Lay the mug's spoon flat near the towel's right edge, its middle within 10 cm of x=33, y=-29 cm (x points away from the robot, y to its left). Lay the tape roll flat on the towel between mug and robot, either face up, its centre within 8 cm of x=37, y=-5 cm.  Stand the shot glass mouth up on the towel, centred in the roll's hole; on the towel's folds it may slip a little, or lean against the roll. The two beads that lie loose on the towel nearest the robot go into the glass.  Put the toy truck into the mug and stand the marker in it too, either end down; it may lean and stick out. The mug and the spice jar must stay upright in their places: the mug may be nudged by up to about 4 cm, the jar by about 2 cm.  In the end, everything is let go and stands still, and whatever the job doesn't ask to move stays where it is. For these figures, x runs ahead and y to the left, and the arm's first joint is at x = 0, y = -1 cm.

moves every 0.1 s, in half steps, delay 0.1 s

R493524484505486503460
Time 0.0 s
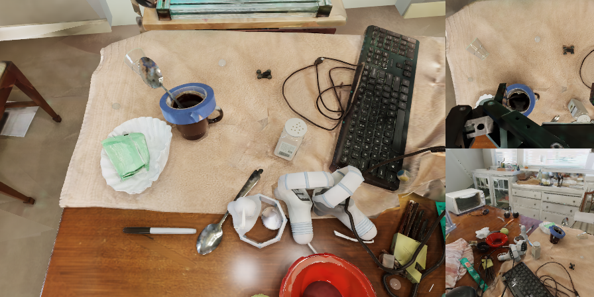C562 R498548375495600507600505496088e515476489

R484548469509470508460
R484546469509472508460
R479558459513466510460
R476564452513458510463
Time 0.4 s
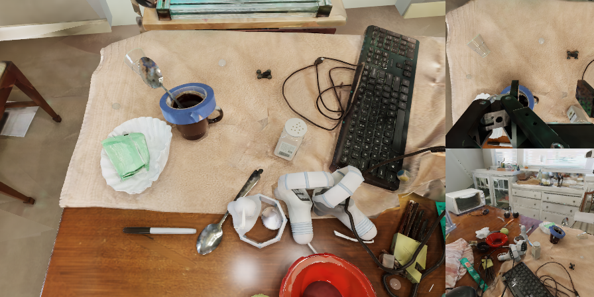C562 R497553373492599510600507506060e515474485

R479548459509466508473
R477554453511464509484
R473558448511458512494
R470566442513452513500
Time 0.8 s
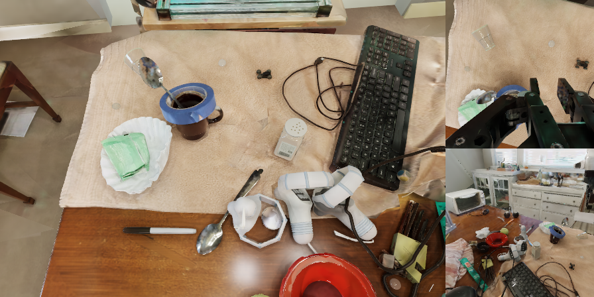C562 R494562368486598514597511524027e514471475

R469572436515448514500
R475552449511462509500
R474552446513462510500
R472552443513458510500
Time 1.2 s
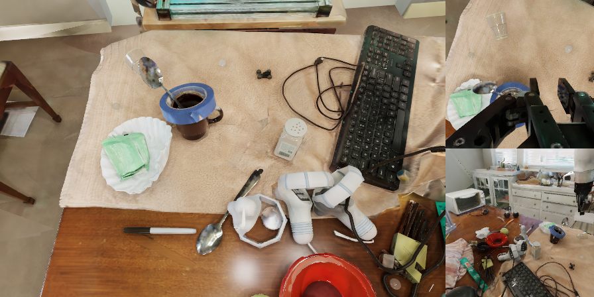C562 R491573362477596517588514545028e513469464

R477536450509466508500
R476546448511464509500
R473552441513458510500
R477540450509466508500
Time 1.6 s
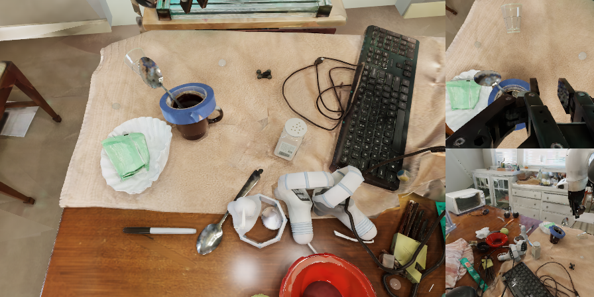C562 R488581357470594518578514560028e513469455

R475548445511464509500
R474554439513460510500
R478540449509468508500
R479544447509466508500
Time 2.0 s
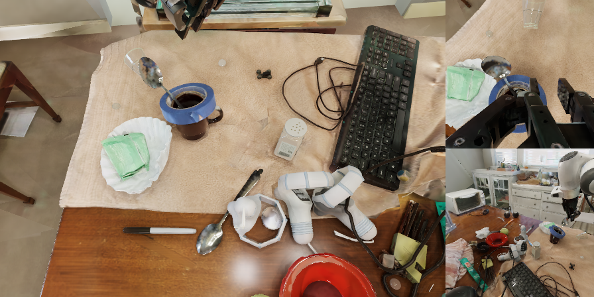C562 R486589352463591517566513574028e513469445

R479542447509466508500
R478540449509466508500
R484528457506476506500
R485524460506478506500
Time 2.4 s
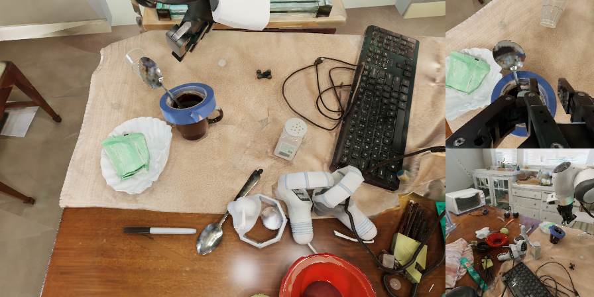C562 R483596347457589516554511584028e513471437

R485518463504480505500
R487516464504480505500
R488516467502482504500
R489514468502484504500
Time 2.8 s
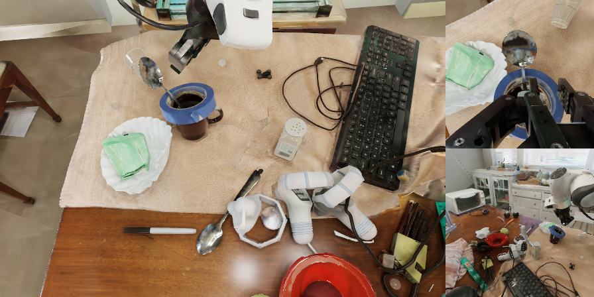C562 R482599344454588515546509588028e513472432

R488512469502486504500
R488510469502486504500
R488510469502486504500
R491508473501488503500
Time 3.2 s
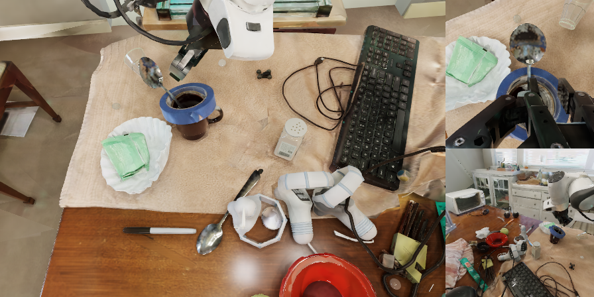C562 R481602343452587514541508591028e513473429

R491504476499490502500
R494498480499494502500
R493496481
R493494481
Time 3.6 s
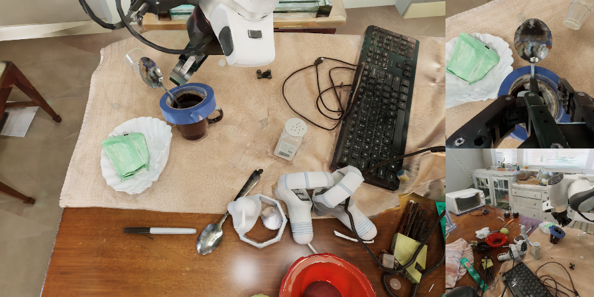C562 R481603342451586514539507592028e513474427

R493494481
R495496485
R497498489
R499500494
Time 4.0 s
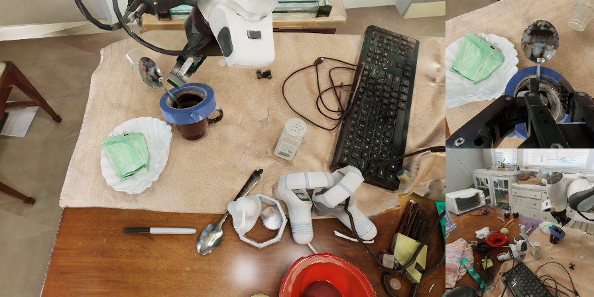C562 R480603340451586512538508592028e513474427

hold
hold
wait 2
R488518504
R479534508
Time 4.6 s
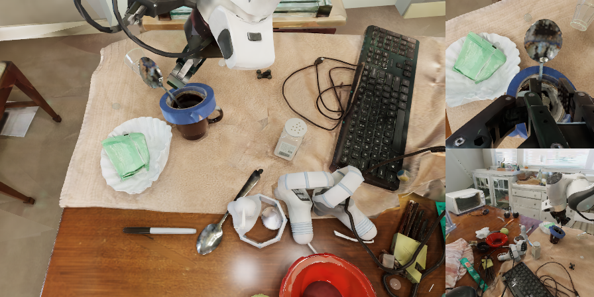C562 R480603339451586512537508592028e513474426

R473544509
R474548512
R477542514
R482534514
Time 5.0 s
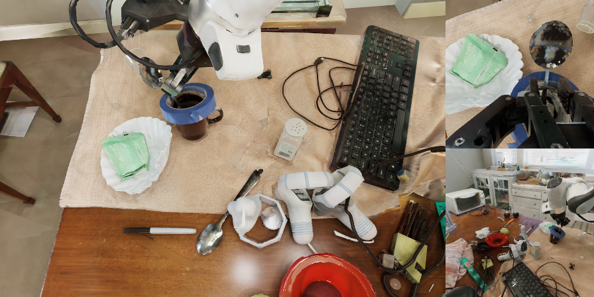C562 R476608339450586512536508593028e512476423

R484526514
R490520513
R492518514
R492518514
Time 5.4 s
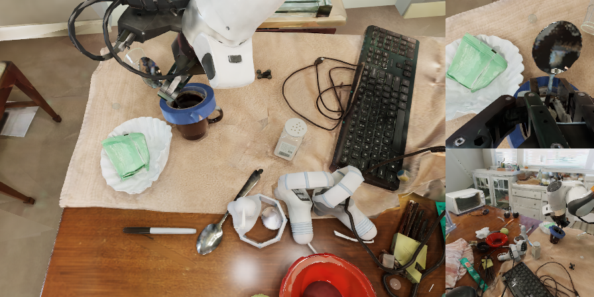C562 R474612339450586512535507593028e511477421

R489520514
R491520515
R493516515
R496510514
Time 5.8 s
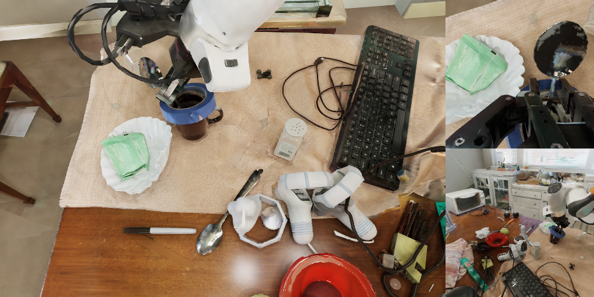C562 R473614340450586512535507593028e511477419

R499506513
R500506512
R500506512498502499472
R503504511498502499472
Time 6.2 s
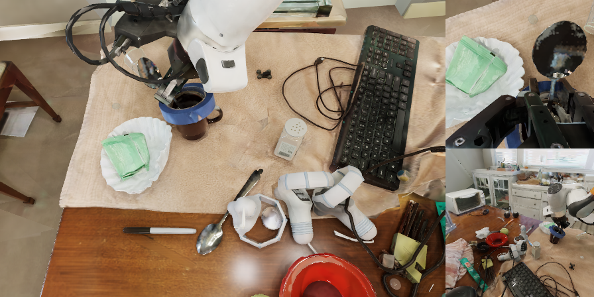C562 R472614340450586512536508593026e511478419

R506502509498500499475
R507498504498500499485
R507496504500500500490
R506496501500500500490
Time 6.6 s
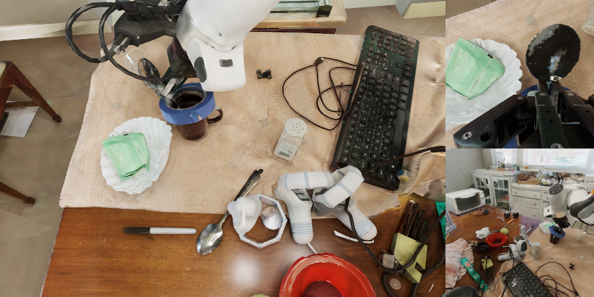C562 R472615341450586512537508593010e510477419

R506496501500500500490
R504498500
hold
hold
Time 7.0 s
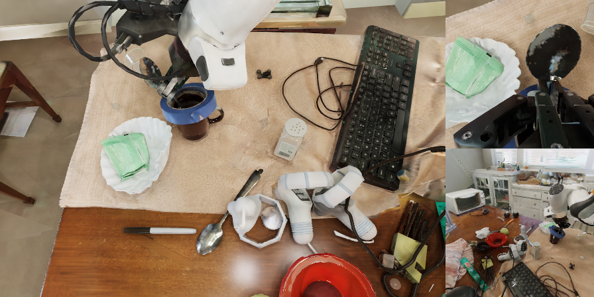C562 R472615341450586512537509593010e510477420

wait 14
R492470505
R484442511
R470420522496500491490
R462408531493498481490
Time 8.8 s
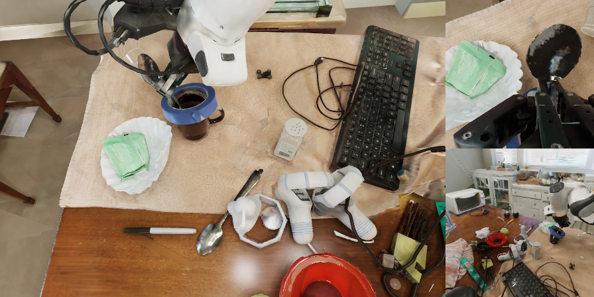C562 R472611341450586511537510592010e510476423

R452414543488498469490
R449426548482498461490
R450450547477496453490
R449470544476494452490
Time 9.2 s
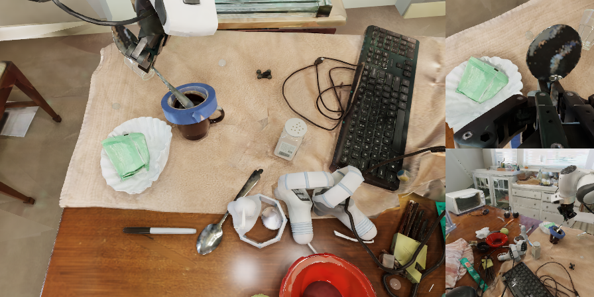C562 R465599345463593507539509591010e509471436

R449496541478492451490
R447516536478490451490
R443538531480486452490
R437552527482486453490
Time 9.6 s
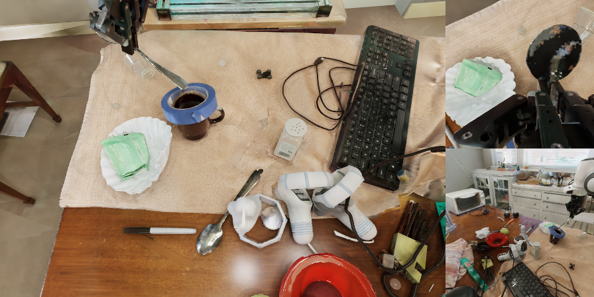C562 R459597352489599496540508591010e506470445

R430562525483484454490
R424570521486484458490
R416576518489484458490
R413578515491482457490
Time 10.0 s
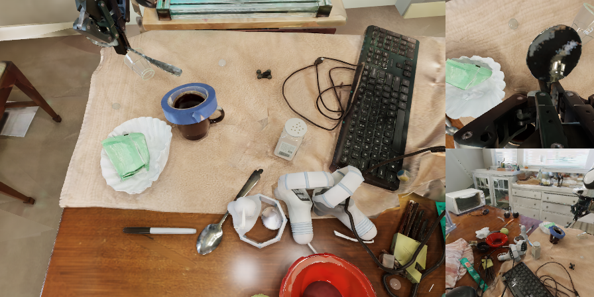C562 R453604358515598487536507593010e502471441

R422588508491484461490
R431598502492484464490
R446594497494486472490
R467592489497490482490
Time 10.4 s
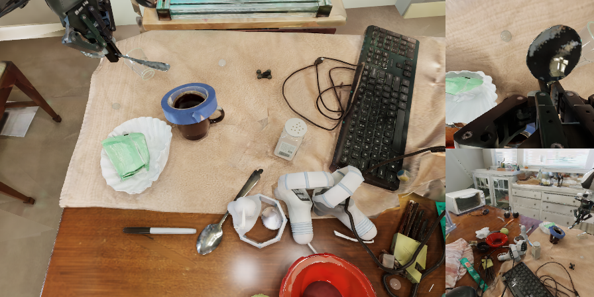C562 R446614362536592483532505595010e495477428

R486584482499492490490
R498574477500494496490
R501562479
R492552483e470530472
